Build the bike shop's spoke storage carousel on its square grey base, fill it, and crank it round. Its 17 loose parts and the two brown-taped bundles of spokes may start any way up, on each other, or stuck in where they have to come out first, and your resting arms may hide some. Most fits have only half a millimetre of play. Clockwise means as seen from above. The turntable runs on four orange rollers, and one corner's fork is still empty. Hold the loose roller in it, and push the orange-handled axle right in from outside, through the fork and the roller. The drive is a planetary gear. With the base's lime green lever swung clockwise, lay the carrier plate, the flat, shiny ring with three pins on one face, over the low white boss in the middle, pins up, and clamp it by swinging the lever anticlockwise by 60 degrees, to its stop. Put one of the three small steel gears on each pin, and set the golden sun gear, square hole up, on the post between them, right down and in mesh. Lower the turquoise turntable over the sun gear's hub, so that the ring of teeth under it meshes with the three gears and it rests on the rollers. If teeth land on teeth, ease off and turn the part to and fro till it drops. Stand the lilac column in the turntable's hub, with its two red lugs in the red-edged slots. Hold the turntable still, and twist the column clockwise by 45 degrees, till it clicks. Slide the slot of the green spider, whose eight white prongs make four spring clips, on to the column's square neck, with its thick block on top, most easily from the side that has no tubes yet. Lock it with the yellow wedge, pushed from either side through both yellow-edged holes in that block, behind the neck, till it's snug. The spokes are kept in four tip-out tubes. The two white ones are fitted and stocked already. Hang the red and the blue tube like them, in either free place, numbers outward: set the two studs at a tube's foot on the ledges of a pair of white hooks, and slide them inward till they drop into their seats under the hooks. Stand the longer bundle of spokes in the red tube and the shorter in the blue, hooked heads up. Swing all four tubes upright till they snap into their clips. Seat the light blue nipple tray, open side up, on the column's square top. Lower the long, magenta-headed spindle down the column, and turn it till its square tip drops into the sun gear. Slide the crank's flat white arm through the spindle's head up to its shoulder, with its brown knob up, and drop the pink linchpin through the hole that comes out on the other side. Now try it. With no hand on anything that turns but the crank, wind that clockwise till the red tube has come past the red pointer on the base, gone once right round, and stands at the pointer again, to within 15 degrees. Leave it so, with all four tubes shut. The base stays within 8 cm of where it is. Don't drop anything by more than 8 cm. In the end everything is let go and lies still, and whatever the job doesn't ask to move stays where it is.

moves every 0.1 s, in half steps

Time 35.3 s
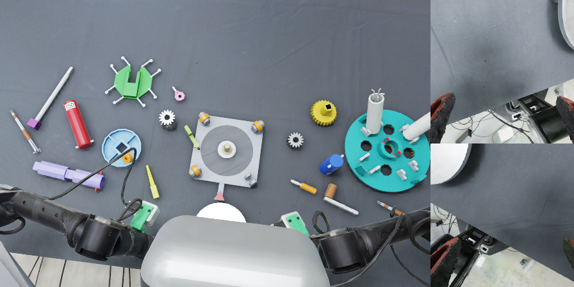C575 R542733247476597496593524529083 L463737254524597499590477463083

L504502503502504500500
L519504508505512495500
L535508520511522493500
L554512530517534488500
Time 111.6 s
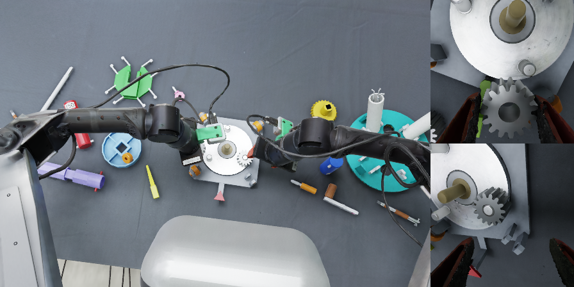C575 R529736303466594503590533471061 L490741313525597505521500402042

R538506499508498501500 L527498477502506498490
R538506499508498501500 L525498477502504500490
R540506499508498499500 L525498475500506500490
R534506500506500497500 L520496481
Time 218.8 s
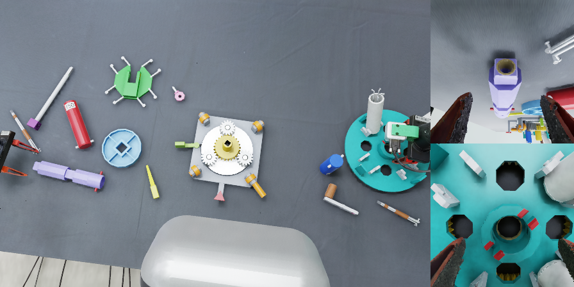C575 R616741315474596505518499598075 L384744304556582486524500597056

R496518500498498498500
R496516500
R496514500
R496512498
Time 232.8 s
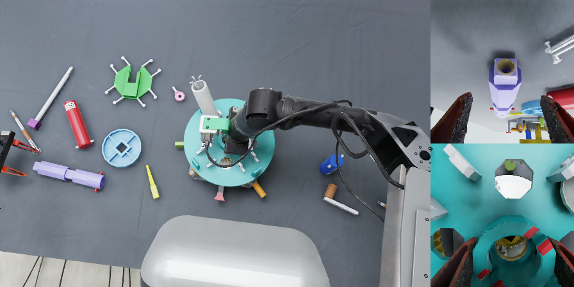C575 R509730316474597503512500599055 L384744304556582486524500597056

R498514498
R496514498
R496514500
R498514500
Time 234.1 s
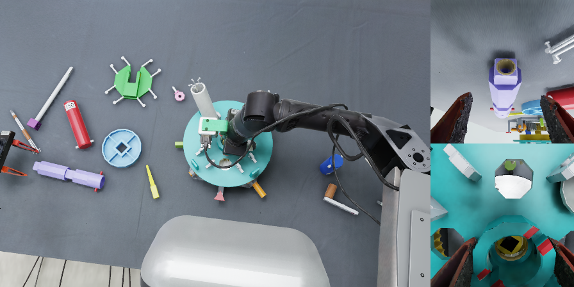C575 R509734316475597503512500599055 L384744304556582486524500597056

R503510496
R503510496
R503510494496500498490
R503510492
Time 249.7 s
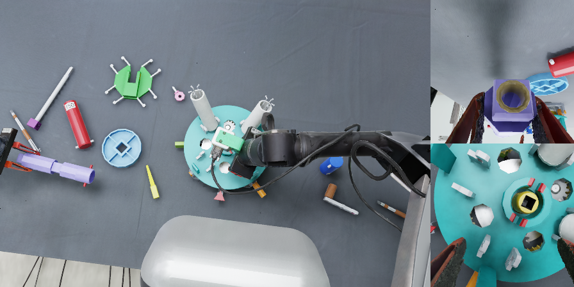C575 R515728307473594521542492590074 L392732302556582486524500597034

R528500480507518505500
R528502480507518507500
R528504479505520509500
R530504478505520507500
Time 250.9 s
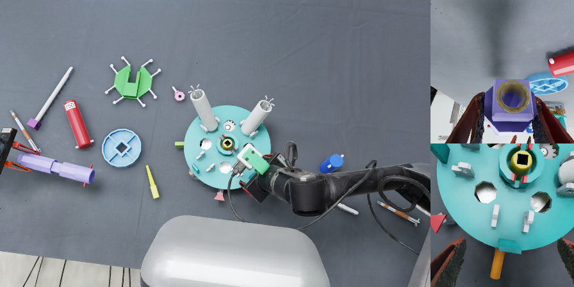C575 R524728296467587538568494573074 L392732302556582486524500597034

R513502492503508506500
R515502492501510506500
R515502492501510506500
R513502494503508506500
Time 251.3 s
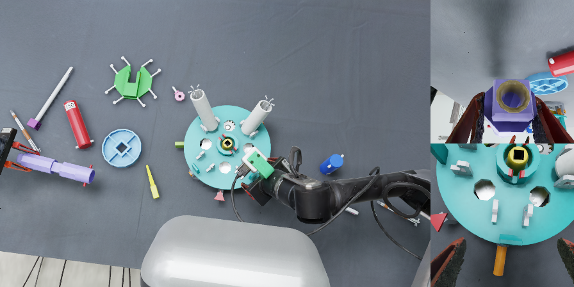C575 R525728295465585540572496570074 L392732302556582486524500597034

R511502495500508504500
R511502493500508504500
R509500495502506504500
R511502495500506504500
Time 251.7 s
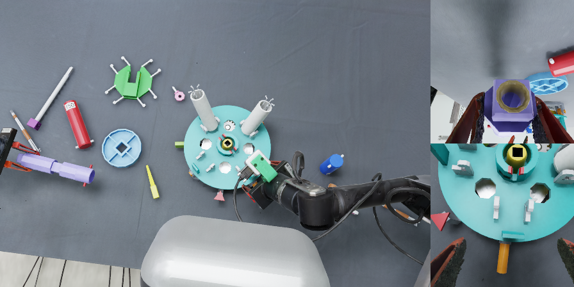C575 R526728293464583542574498567074 L392732302556582486524500597034

R514502496500508504500
R512504499500508504500
R510508497500508504500
R508506497500506504500
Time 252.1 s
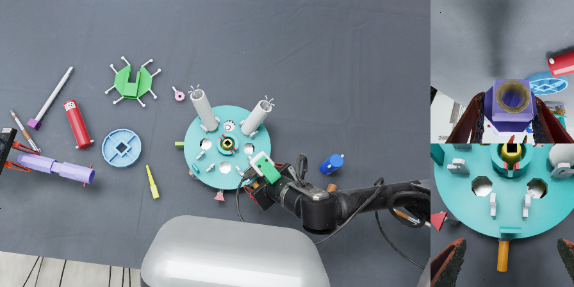C575 R527729293464582544577499564074 L392732302556582486524500597034

R504506500
R502506504
R501506506
R501506506
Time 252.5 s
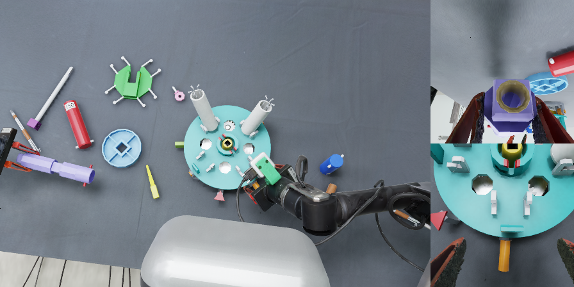C575 R527730293463582544577500564074 L392732302556582486524500597034

R501502506
R502502504
R502500504
R502500504
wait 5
L504500502502502500490
L517502508506510503490
L536504518511522507490
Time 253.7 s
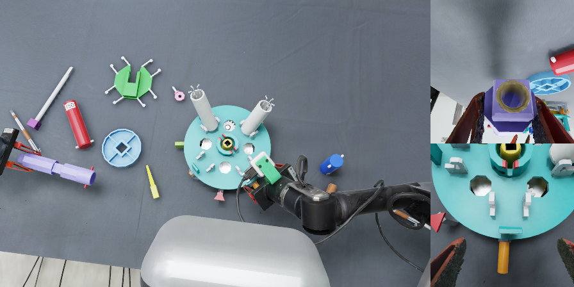C575 R527730293463582544577501563074 L393732302554583485528499596034

L560504531517536510490
L586502544524548511490
L607498553532558512490
L620490562540564513490
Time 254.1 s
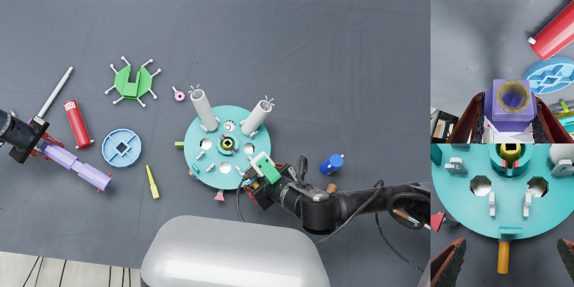C575 R527730293463582544577501563074 L407732310540590485557488581034

L633478568546568515490
L648464573552572514490
L662448573560576513490
L674432569566578512490
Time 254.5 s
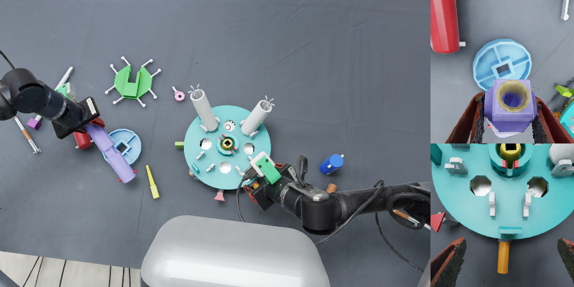C575 R527730293463582544577500563074 L433725323526596504589475538034

L685414560570578510490
L691400545571576505490
L694390525573574501490
L690384503570572499490
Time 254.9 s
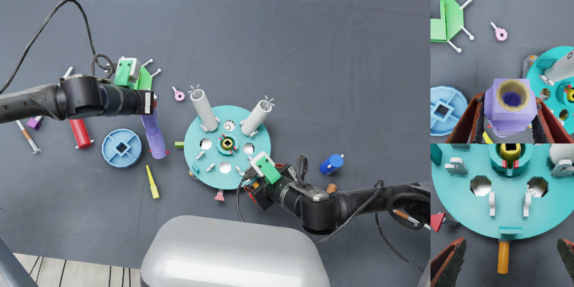C575 R527730293463582544577501563074 L466707331531588536595475479034

L683382480568570496490
L671384461564564494490
L649396448556558493490
L626408440547550492490
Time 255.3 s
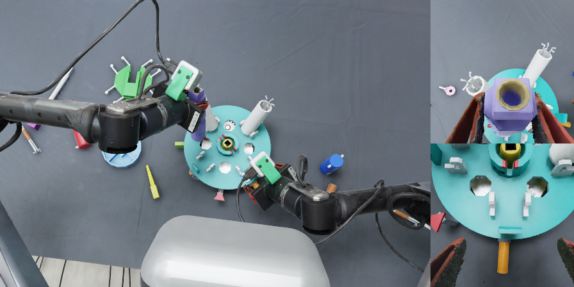C575 R527730293463582544577500563074 L495686325551569552577490437034

L600424443539540491490
L575444453529532492490
L548466468518520496490
L524482485510510499490
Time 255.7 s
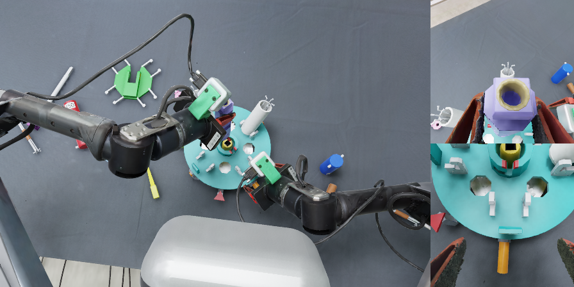C575 R527730293463582544577500563074 L507677318562559552565498424034

L514490496506504499490
L508494501
L508494501
L508494499
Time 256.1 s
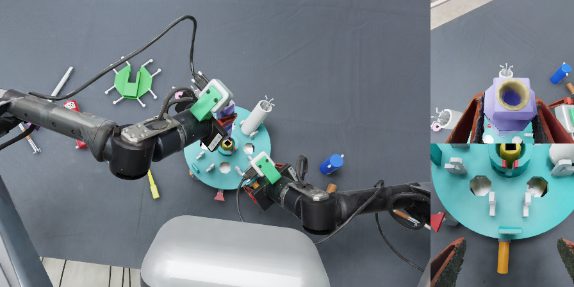C575 R527730293463582544577500563074 L508677317562558552564500423034

L508496499
L506496499
hold
hold
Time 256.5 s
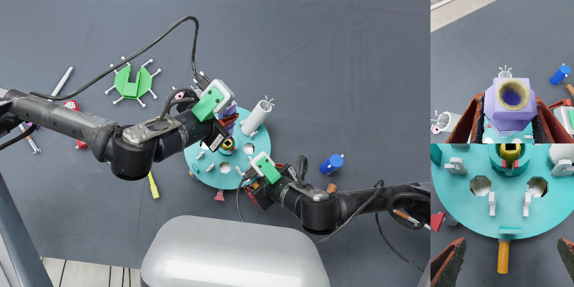C575 R527730293463582544577500563074 L508676317563558552564500423034

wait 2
L500512502
L500524500
L498536498
L500540496
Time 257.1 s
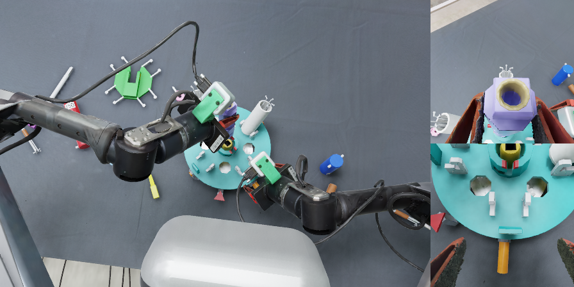C575 R527730293463582544577500563074 L508680317563557553564501423034

L500536496
L500532498
L500530498
L500528496
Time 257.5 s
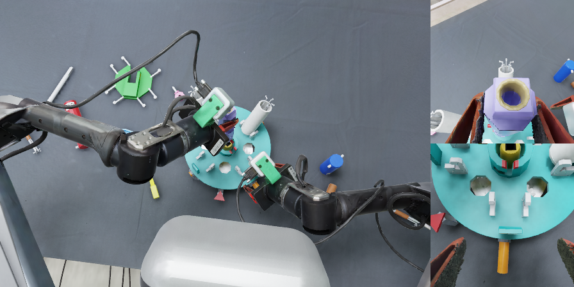C575 R527730293463582544577500563074 L508685317563557553564500423034

L498526498
L498518498
L500518500
L500516502
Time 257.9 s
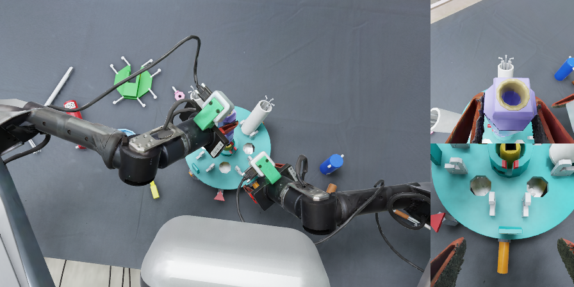C575 R527730293463582544577500563074 L509687317563557552564500423034

L500518500
L500518500
L500516502
L500516502
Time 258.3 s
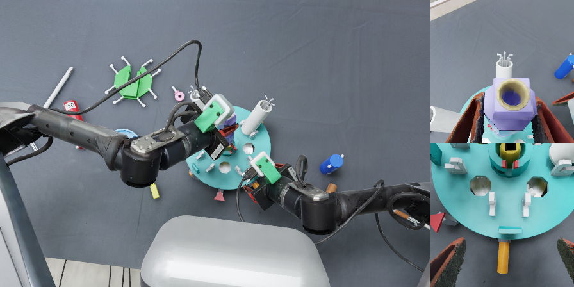C575 R527730293463582544577500563074 L509690316563557552563500423034

L500516504
L500516504
L500516504
L500514502
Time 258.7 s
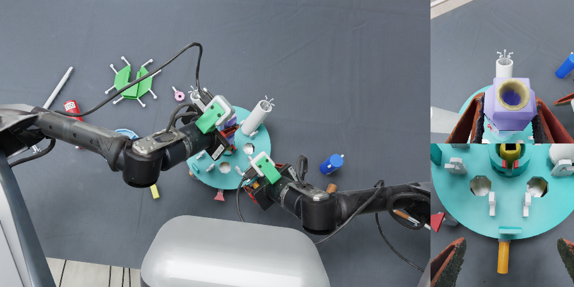C575 R527730293463582544577500563074 L509692317563557552563500423034

L500514502
L500514504
L500516504
L500516504
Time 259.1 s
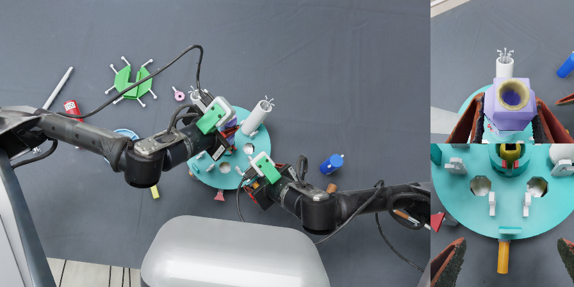C575 R527730293463582544577500563074 L509694317563557552563500423034

L500514502
L500510502
L498506502
L498504502
L498504502
L498504504
L498504504
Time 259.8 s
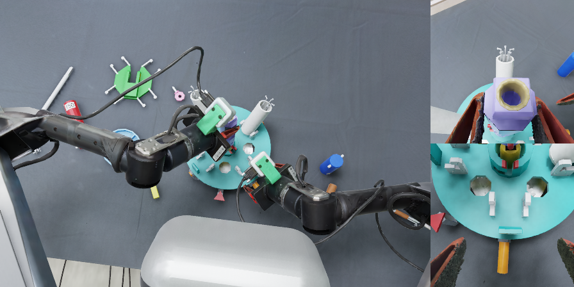C575 R527730293463582544577500563074 L510695317563557552564500423034

hold
hold
hold
hold
R498506502500500500467
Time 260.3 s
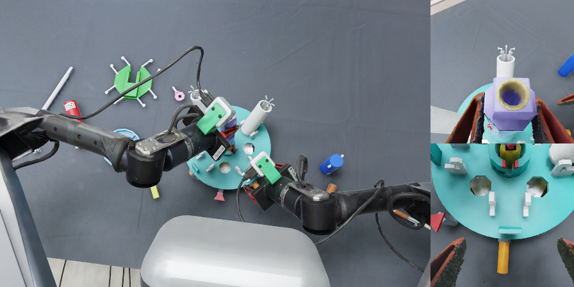C575 R527730293463582544577500563074 L509696317563558552564500423034

R495510505500500500467
R493514505500500500480
R490512503
R488512501
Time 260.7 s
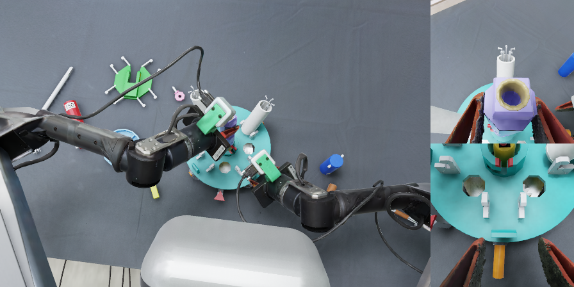C575 R527732295465582545578500562042 L509696317563558552564500423034

R488510501
R488510501
R490508501
R490506499
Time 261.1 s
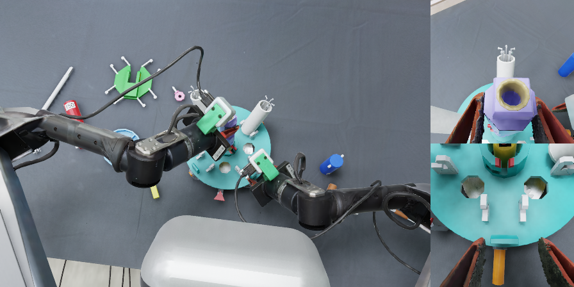C575 R527734296464582545578500562042 L509696317563558552564500423034

R490506499
R488508499
R488508501
R488508501
